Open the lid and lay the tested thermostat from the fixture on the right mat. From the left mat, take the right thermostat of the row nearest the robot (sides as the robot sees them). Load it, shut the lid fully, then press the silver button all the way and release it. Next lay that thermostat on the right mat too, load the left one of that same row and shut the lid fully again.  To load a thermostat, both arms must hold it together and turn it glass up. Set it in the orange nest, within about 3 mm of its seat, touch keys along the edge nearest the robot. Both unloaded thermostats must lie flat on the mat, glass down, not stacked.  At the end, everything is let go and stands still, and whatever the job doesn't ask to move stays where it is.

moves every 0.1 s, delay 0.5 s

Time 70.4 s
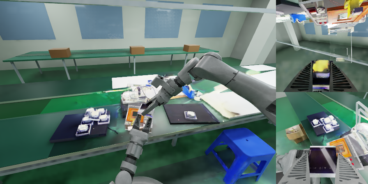C530 R510609378440579516529503596089e604562302 L513614380532461587405488530061e442607253 E500530

hold
L496513493
L492525485500500501500
L491528484
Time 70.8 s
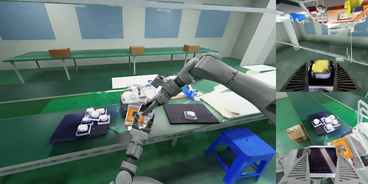C530 R510609378440579515529504596088e604562302 L513614380532461586405489530085e442607253 E500530

R498501503503503501490 L486521490503499508496
R496501507505506503490 L480516495505499515500
R494506507506511505490 L473511501505498517493
R493509509508514506490 L475508502506498518495
R491513505508513506490e500534471 L476508501506498518493
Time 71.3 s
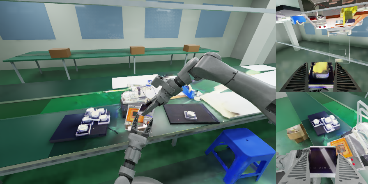C530 R510608378440579515529503596088e604562302 L511621376532461587405488529085e441607255 E500530

R490514504508513507490e499534469 L475508502505498518495
R492509509510515507490 L476508501505498519494
R489510508509515507490 L477508500505499519495
R486512505507515507490 L476508501505499518493
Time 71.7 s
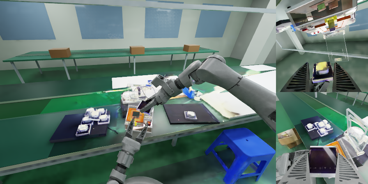C530 R508606384439573531540495591088e603569298 L503626374538462584409467526078e435606256 E500530

R488510507506516507490 L476508501506498518495
R489509508505517507490e470530474 L476507501506498518494
R489509508504518507490e466526476 L476507502505498518495
R488511506502518506490 L476507501505498518493
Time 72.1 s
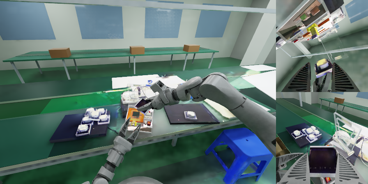C530 R506609390442561554560487579088e600583287 L495629375546467582421443521069e425603254 E500530

R489511506500519505490 L476508500506498519495
R490512505498519504490 L476508501506499519493
R490514504497519504490 L476507502505499518495
R490514504496519504490 L476506502505498518494
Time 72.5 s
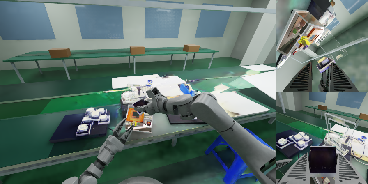C530 R503612395453550573578486561088e588596276 L486631376552472581438423514059e416600252 E500530

R490514504495518505490 L477508500506498518500
R490512504495518505490 L477508500506498518493
R491513504495519504490 L476506501505498518495
R490513504495519504490e437480489 L477507501505499518493
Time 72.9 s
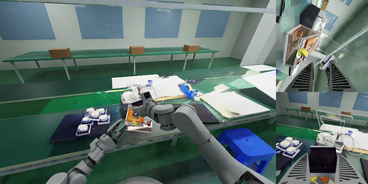C530 R500616399472548583593490536088e568603270 L476634377557480580461408506049e409596250 E500530

R490512504495519504490e438474491 L477508500505499518495
R491517503496512504490 L482504501505499514493
R496518505498505502490 L489503500503499509495
R505514508499503500490 L492502500502499506500
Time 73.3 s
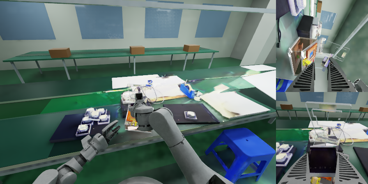C530 R498621402493552585599496510088e546602266 L467637378559489580485401497041e403591247 E500530

R504510507500503500490e492495500 L493502499501499505500
R504507506e492495498 L495502499501500504500
R501509502 L496502499
R503510501499502501490 L496502500500500502500
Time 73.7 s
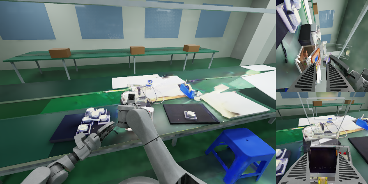C530 R494627404508556582600500490088e527595264 L460639379559496580507401490031e398587246 E500530

R504508502 L497502500500499503500
R504506502 L497501500
R504504503 L497501499501500502500
R505504504 L497501499
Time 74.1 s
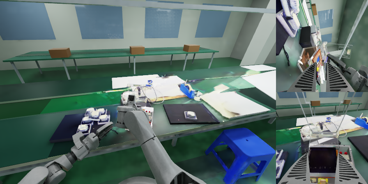C530 R495630407510556582599500488088e525594265 L457640379559498581513402488030e397586245 E500530

R505503503 L497501500
R505501502
R505499502
R505499502
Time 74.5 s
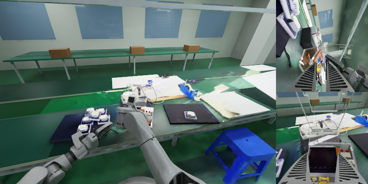C530 R494634407510557582599501487088e525593265 L456640379559499581516402488030e397586245 E500530

R505499502
R503499501
hold
hold
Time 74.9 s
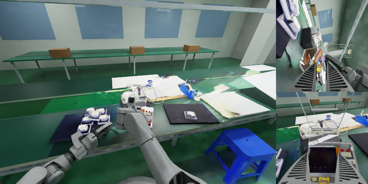C530 R494635408510557582599501487088e525593265 L456640379559500581517402487030e397586245 E500530

hold
hold
hold
R500502502502501501490
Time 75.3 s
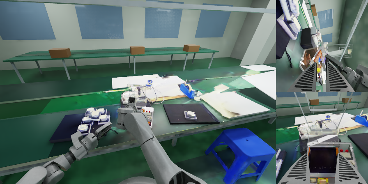C530 R495635408511557582599501486088e525593265 L456640379559500581517402487030e397585245 E500530

R500504504503501501490
R499508501
R497509499
R497508499
R497506499
R497504500
R498504500
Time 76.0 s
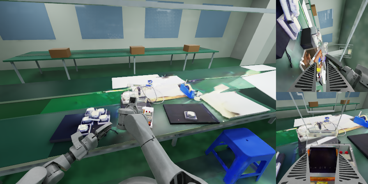C530 R497635410511555583599503485088e526594265 L456640379559500581517402487030e397585245 E500530

R498503501
R498503501
R498503501
R499504501
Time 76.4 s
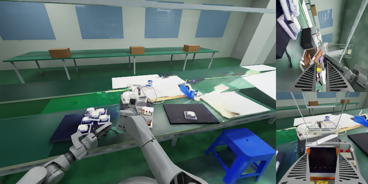C530 R496638410511555583599502485088e526594266 L456640379559500581517402487030e397585245 E500530

R499505502
R499505502
R499504502
R500505502e505502502
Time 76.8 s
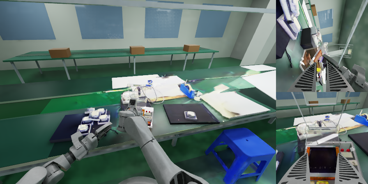C530 R496639411511555583599502485088e526594266 L456640379559500581517402487030e397585245 E500530

R500505502e506503503
R499505501
R499504500
R499503499
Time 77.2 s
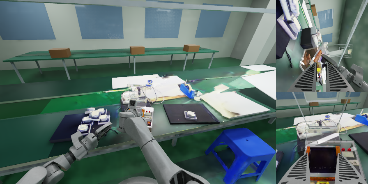C530 R496641411511555583599502485088e527594267 L456640379559500581517402487030e397585245 E500530

R499503498
R499503498
R499503498
R499503498
